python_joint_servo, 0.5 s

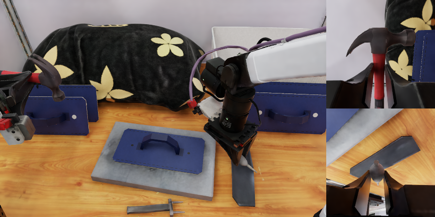R joints 31 96 61 -53 2 -14, 225 -186 53, 3 0 -100, 70 -71 2, 23. L joints 31 47 14 31 72 90, 283 298 236, 75 -66 -1, -3 -2 -100, 22. Camera -155 -23 549, 75 4 -67, 3 -100 -2
right.servo_j([0.535, 1.674, 1.058, -0.925, 0.027, -0.243])
right.gripper.move(0.023)
left.servo_j([0.541, 0.826, 0.251, 0.549, 1.262, 1.573])
left.gripper.move(0.022)

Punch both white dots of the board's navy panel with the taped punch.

right.servo_j([0.521, 1.755, 1.002, -0.875, 0.020, -0.282])
right.gripper.move(0.000)
left.servo_j([0.541, 0.825, 0.251, 0.549, 1.262, 1.575])
left.gripper.move(0.000)
